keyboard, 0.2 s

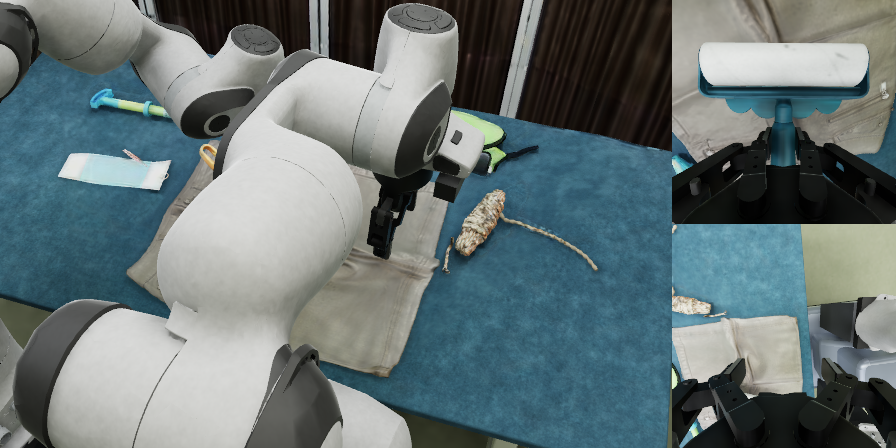R 78 828 648, -3 100 -4, -40 -5 -91, 85. L -151 1026 889, -13 99 3, -61 -5 -79, 25. Camera 1131, 0 78 62, 100 0 0

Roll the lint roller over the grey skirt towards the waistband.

L> d22 r4 w16 i3 q5 j4 x25
